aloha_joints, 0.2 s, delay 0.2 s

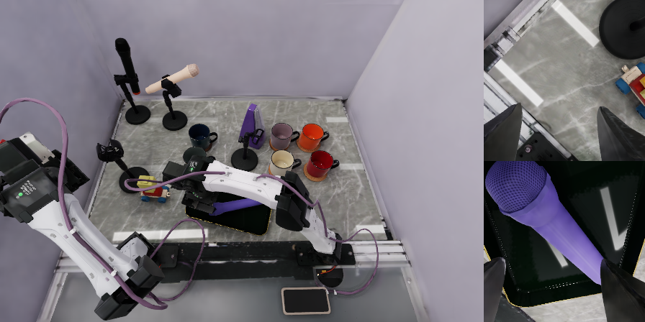R joints 70 128 120 -79 10 -2, 172 77 115, 20 0 -98, 93 -32 19, 66. L joints 45 53 81 -74 1 0, 138 446 301, 50 49 -72, 71 -71 1, 52. Camera -124 7 858, 51 -3 -86, -2 -100 2
[0.789, 0.923, 1.408, -1.289, 0.024, -0.001, 0.58, 1.229, 2.232, 2.096, -1.380, 0.182, -0.027, 0.74]

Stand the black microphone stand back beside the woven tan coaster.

[0.789, 0.923, 1.408, -1.289, 0.024, -0.001, 0.58, 1.222, 2.179, 2.008, -1.246, 0.447, 0.277, 0.74]
